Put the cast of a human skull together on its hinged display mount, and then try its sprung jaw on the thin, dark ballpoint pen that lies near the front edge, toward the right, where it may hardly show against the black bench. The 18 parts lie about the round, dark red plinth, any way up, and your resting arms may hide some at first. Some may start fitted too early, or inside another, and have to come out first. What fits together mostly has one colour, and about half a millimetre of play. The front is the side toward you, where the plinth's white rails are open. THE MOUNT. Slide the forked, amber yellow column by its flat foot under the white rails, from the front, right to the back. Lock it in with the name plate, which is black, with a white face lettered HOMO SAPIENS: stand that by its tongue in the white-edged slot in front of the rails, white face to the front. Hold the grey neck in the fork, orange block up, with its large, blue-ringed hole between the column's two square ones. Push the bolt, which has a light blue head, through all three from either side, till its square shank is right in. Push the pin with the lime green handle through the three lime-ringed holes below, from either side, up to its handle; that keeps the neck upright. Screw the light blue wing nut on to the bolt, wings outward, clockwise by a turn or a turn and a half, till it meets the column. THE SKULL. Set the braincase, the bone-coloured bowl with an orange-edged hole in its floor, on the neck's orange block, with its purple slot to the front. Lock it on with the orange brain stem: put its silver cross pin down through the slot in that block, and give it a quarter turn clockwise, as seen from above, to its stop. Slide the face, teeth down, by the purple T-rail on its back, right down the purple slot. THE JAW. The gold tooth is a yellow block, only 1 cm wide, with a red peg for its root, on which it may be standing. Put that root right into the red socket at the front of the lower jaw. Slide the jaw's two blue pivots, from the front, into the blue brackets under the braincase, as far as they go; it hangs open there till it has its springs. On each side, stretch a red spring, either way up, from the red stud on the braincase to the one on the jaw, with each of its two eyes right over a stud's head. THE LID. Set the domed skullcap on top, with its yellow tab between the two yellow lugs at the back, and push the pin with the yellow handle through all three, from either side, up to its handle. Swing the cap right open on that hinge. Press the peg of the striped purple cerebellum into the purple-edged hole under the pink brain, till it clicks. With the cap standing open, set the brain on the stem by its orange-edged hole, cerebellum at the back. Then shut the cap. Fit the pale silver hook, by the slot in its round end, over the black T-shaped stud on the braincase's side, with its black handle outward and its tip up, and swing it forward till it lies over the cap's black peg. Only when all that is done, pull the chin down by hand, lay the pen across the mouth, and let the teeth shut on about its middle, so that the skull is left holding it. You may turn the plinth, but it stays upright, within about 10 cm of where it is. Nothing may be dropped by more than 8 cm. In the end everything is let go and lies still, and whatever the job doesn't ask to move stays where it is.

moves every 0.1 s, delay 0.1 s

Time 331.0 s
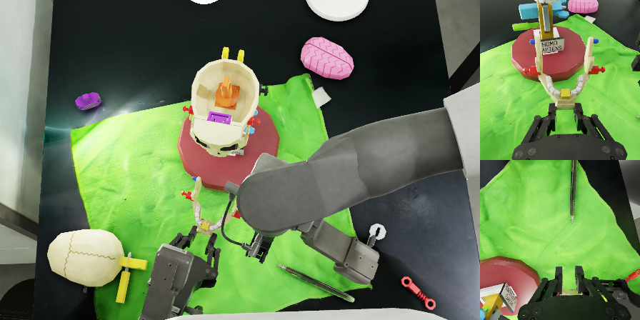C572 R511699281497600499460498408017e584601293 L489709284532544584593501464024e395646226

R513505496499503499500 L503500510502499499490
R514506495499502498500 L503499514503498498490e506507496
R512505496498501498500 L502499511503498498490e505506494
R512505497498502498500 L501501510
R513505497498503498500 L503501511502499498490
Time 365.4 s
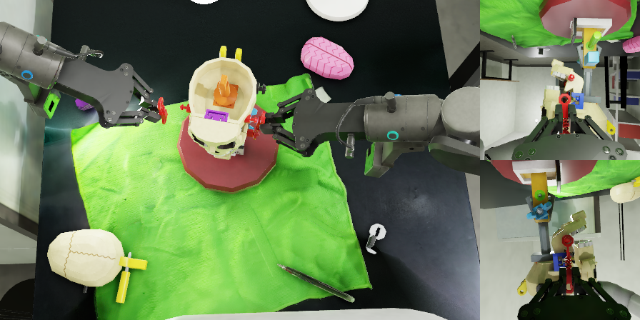C572 R508678317409539512485497401008e622609267 L475680320584551480521505598008e397610265

R500498495500500502493
R499498494
R500498495
R500498497
R500499498
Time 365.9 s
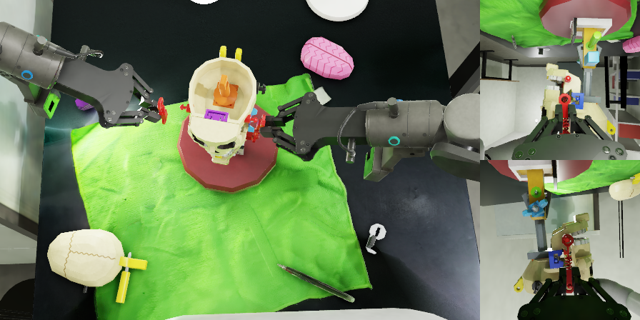C572 R508677316408537513485497401008e623609265 L475680320584551480521505598008e397610265

R500499498
R500499498
hold
hold
hold
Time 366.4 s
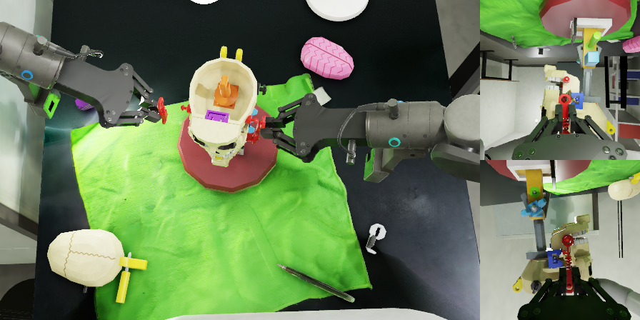C572 R508677315408537512485496401008e623609265 L475680320584551480521505598008e397610265

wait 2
R498498500499502499493
R497497500498504497493
R497497500498503496493
R497498500499501496493
R497498501499500496493
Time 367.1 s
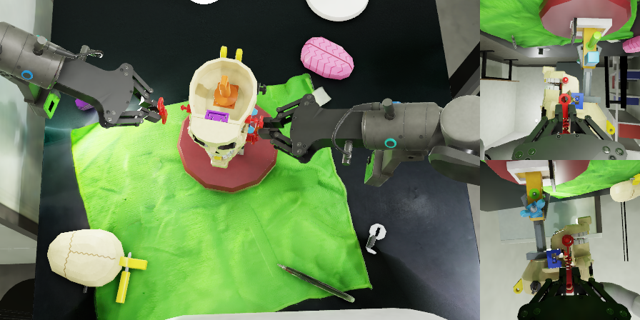C572 R508677315410542515481495402008e623608265 L475680320584551480521505598008e397610265

R497498501499499496493
R496498501500499495493
R496499501500500495493
R496498501499500495493
R497499501499500495493
